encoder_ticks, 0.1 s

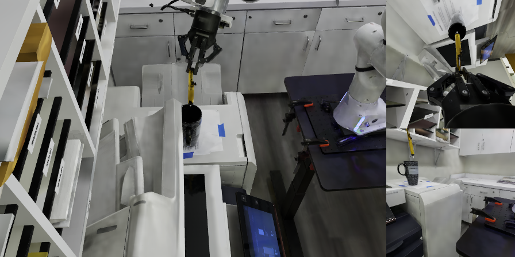R joints 13 2 -16 -107 44 123 -89, 658 88 340, 35 55 -76, -89 45 -8, 18. Camera 746 868 1055, -7 -62 -78, -99 11 0
2199,2074,1863,835,2543,3449,1035,18

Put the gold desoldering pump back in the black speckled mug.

2188,2087,1857,853,2597,3421,1027,0
